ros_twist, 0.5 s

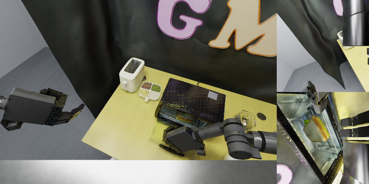R 305 -265 116, 84 -37 -39, -30 -92 24, 62, tips -106 -39 151, -134 -102 148, -113 -123 147, -51 -80 41, -34 -101 42. L 354 402 364, 90 29 -33, 29 -96 -4, 163, tips -105 6 160, -199 182 118, -177 207 118, -47 84 40, -29 104 40. Base. Camera 36 0 850, 59 0 -81, 0 -100 0

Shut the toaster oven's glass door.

right_twist: {linear: {x: -0.058, y: -0.005, z: 0.002}, angular: {x: -0.03, y: 0.11, z: 0.05}}
right_gripper: {position: 0.054}
right_thumb: {thumb_x: -0.001, thumb_y: -0.004, thumb_z: -0.002}
right_index: {index_x: 0.004, index_y: 0.004, index_z: 0.000}
right_middle: {middle_x: 0.004, middle_y: 0.003, middle_z: 0.001}
right_ring: {ring_x: 0.000, ring_y: 0.000, ring_z: 0.000}
right_little: {little_x: 0.000, little_y: 0.000, little_z: 0.000}
left_twist: {linear: {x: 0.000, y: 0.000, z: 0.000}, angular: {x: 0.00, y: 0.00, z: 0.00}}
left_gripper: {position: 0.162}
left_thumb: {thumb_x: 0.000, thumb_y: 0.000, thumb_z: 0.000}
left_index: {index_x: 0.000, index_y: 0.000, index_z: 0.000}
left_middle: {middle_x: 0.000, middle_y: 0.000, middle_z: 0.000}
left_ring: {ring_x: 0.000, ring_y: 0.000, ring_z: 0.000}
left_little: {little_x: 0.000, little_y: 0.000, little_z: 0.000}
cmd_vel: {linear: {x: 0.000, y: 0.000}, angular: {z: 0.000}}
